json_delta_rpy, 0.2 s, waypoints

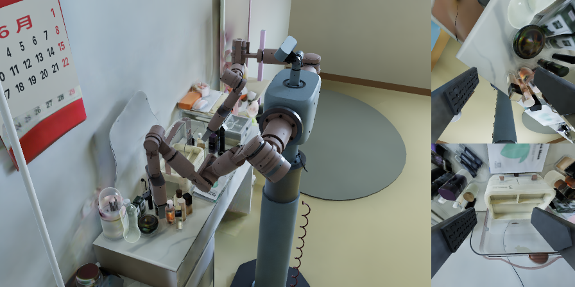R 383 -27 287, 48 2 -88, -1 100 1, 82. L 418 411 175, 0 -2 -100, 69 -72 1, 82. Camera -254 1454 1335, 31 -77 -56, -93 -37 0

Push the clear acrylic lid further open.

{"right": {"position": {"x": 3.0, "y": 2.2, "z": 0.9}, "rotation": {"roll": -1.0, "pitch": -1.1, "yaw": 1.6}}, "left": {"position": {"x": -1.8, "y": 1.0, "z": -1.6}, "grip": 0.99}}
